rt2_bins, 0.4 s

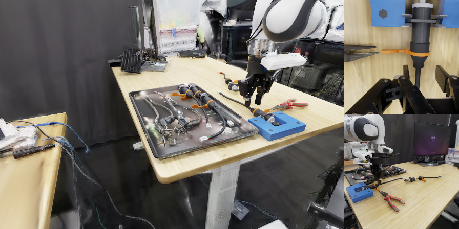R 482 -92 43, -3 2 -100, 35 94 1, 44. Camera 206 534 346, 66 -58 -48, -67 -74 -3

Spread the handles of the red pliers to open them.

0 130 128 142 125 121 128 130
